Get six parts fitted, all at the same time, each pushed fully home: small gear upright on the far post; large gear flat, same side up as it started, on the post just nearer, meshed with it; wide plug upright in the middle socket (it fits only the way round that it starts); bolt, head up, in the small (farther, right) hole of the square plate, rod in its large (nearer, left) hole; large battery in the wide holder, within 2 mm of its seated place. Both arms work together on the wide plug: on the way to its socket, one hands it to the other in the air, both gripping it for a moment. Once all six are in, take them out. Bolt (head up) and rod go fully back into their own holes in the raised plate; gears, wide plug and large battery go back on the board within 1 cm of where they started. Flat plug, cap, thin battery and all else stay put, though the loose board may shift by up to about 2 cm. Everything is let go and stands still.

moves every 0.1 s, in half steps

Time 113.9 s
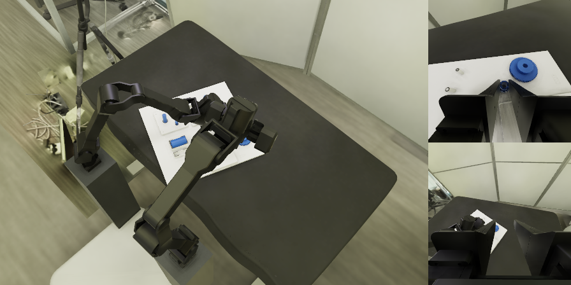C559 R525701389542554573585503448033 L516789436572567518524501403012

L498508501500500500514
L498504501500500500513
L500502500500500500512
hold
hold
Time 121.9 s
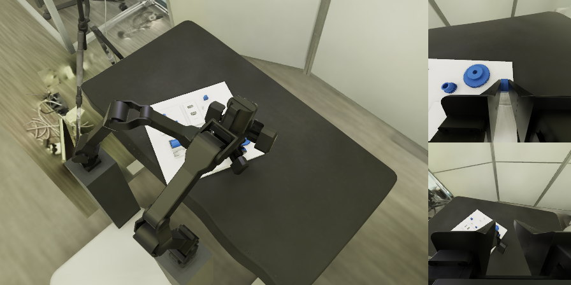C559 R525701389542554573585503448033 L527786410571563533542500409009

L499516498
L497522499
L499518498
L500512500
L500506500502500499514
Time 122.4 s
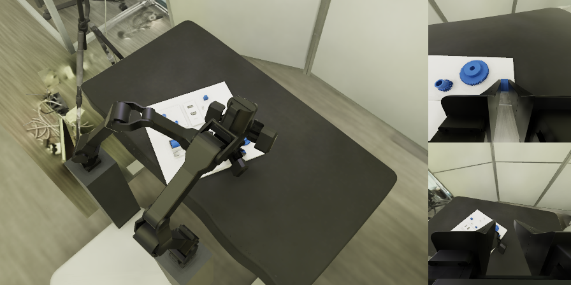C559 R525701389542554573585503448033 L527789410571563533542500409009

L500502500502500499512
L500502500500500500511
hold
hold
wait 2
L499484498
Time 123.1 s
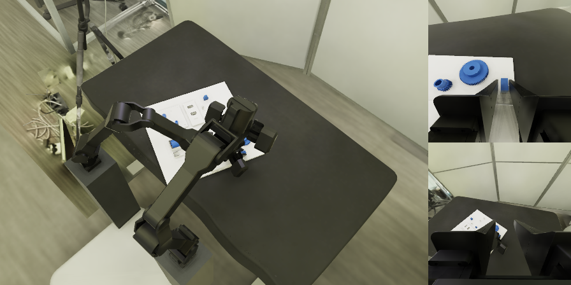C559 R525701389542554573585503448033 L527789409571562533542501409018

L498470501
L490464504500498500508
L485466510500498500508
L487484506
L496496505
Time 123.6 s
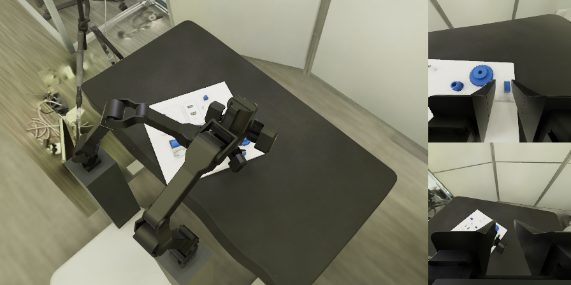C559 R525701389542554573585503448033 L525783411570562534543500410027

hold
hold
L493498507
L475494528500496500500
L447492555499490503500
L418490576499486506500
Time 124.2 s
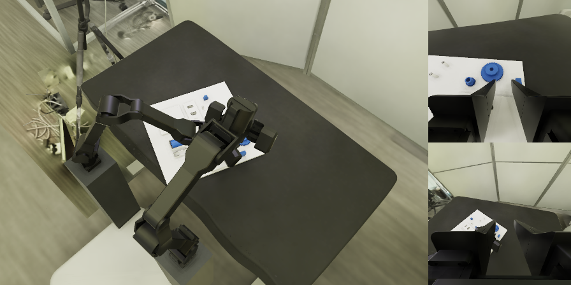C559 R525701389542554573585503448033 L518781418568563537547500412027

L395492588497484507500
L374498589497482507500
L359504584497480507500
L353512574496480505500
L355520559496482505500
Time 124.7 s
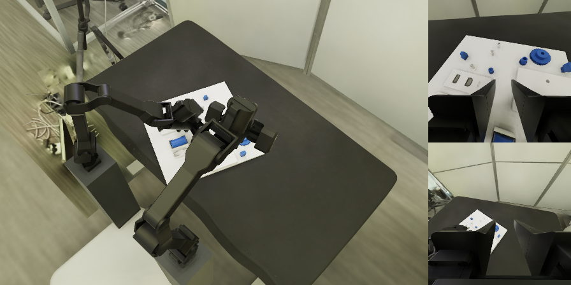C559 R525701389542554573585503448033 L485781438558568545561500421027

L365524545496484505500
L383524532498486504500
L412520518498488504500
L446514508499492503500
L481504503
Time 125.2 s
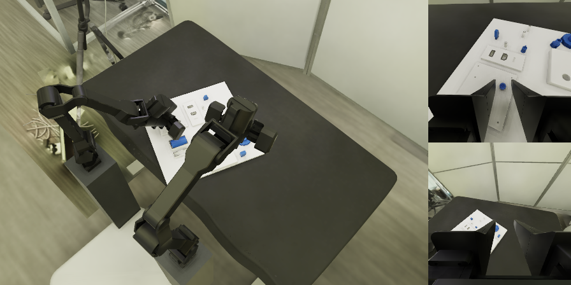C559 R525701389542554573585503448033 L463785444552570549568501427027

L496500500
hold
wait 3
L500510500
L500518500
L500518500
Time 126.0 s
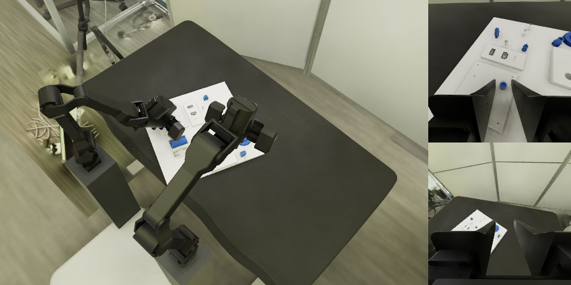C559 R525701389542554573585503448033 L463787444552570549568501427027

L498514501
L500514500
L500510500500500500473
L500504500500500500473
L500502500500500500488
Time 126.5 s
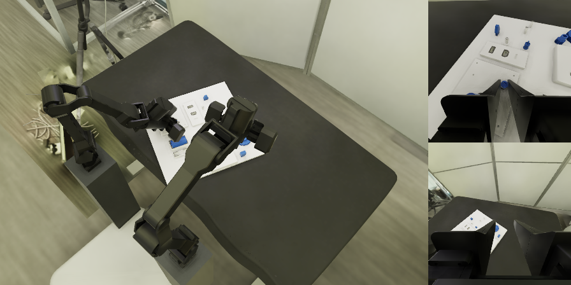C559 R525701389542554573585503448033 L463788444552570550569501427009

L500502500500500500491
L499502498500500500491
L499502498500500500491
L498498501
L498494504
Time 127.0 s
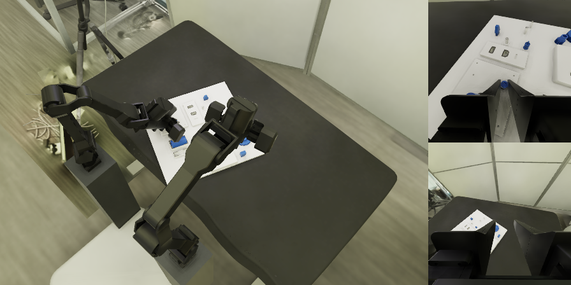C559 R525701389542554573585503448033 L463788444552569550569501427009

L497492502
L499488498
L500486500
L500488500
L501488502
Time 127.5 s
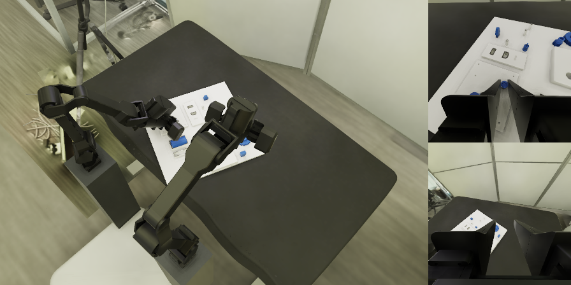C559 R525701389542554573585503448033 L462786444552570549569501427009

L501488502
L508480497498502501491
L514472491498506501491
L510480494
L504492500
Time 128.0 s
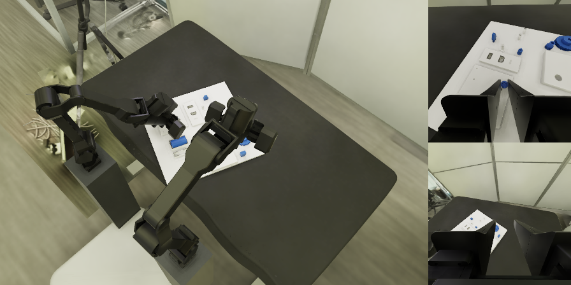C559 R525701389542554573585503448033 L464782443553571547566500425009

hold
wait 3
L508498497501502502491
L525496491500508504491
L552492481497518507491
L577490472495526508491
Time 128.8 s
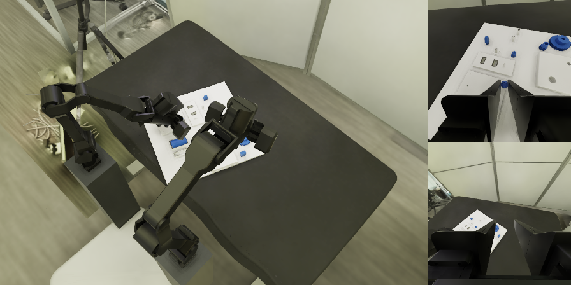C559 R525701389542554573585503448033 L471781441554573543560502420009

L596490461495534510491
L604490451496538512491
L607496444496538512491
L604502439496540512491
L596504435495538510491
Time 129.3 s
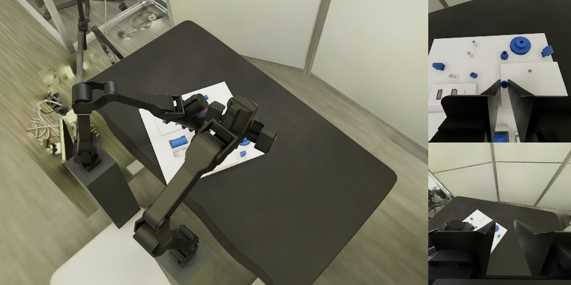C559 R525701389542554573585503448033 L497781428557580521531503405009

L584506435496536509491
L568508443495530508491
L550508456496524505491
L530506472498514504491
L511502488
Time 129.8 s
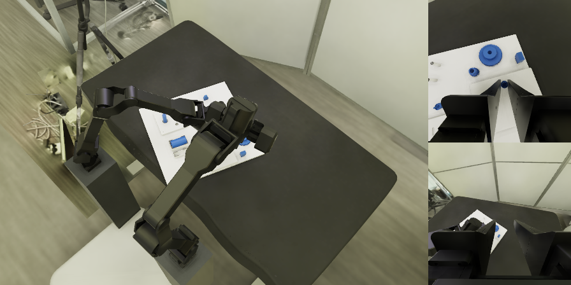C559 R525701389542554573585503448033 L510783417555583507511501401009

hold
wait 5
L499504503
L501506502
L500510500
L499510498
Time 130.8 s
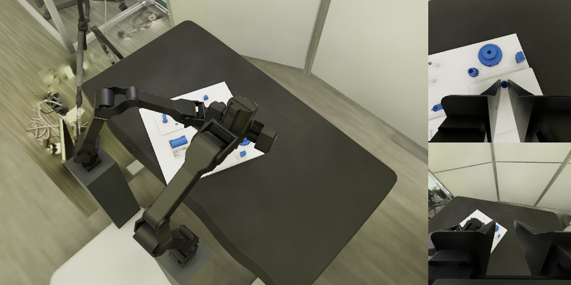C559 R525701389542554572585503448033 L510784417555583507511501401009

L499508498
L498508501
L497510499
L497508499
L496510500
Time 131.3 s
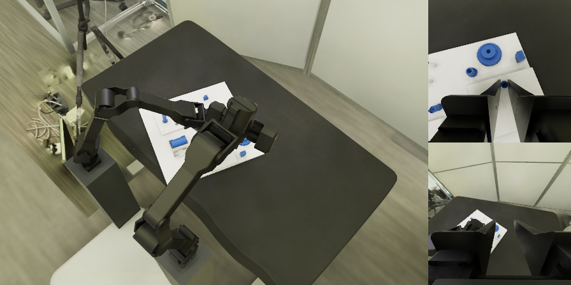C559 R525701389542554572585503448033 L510785417556583507511501401009

L497508499501500497491
L502506499500500496491
L500502500501500490491
L502500499502500485491
L500500500502500480491
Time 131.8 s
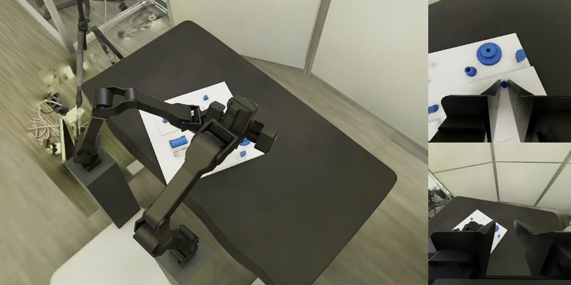C559 R525701389542554572585503448033 L510787417560580507511501401009

L498500501503500479491
L497500499503500482491
L497500499501500483491
L498504501501500490491
L499506498
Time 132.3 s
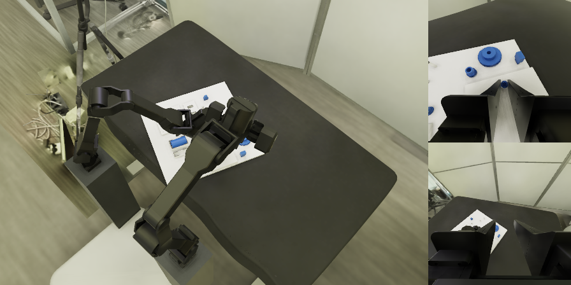C559 R525701389542554572585503448033 L510787417571570508511501401009

L500506500
L499506498
L498506501
L498508501
L499506498
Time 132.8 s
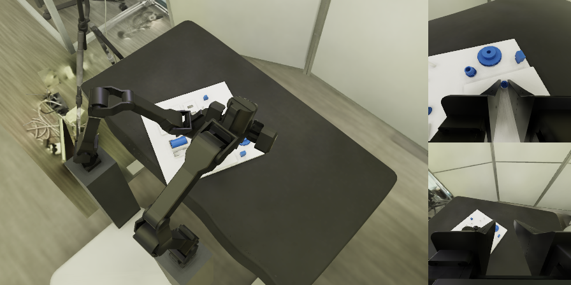C559 R525701389542554572585503448033 L510788417572569509511501401009

L499504498
L498504501
L498506501
L498506501
L499504498
L499504498
L498504501
L498504501
L497504499
L499500498500500500514
L502496496500500500512
L501484497500500500512
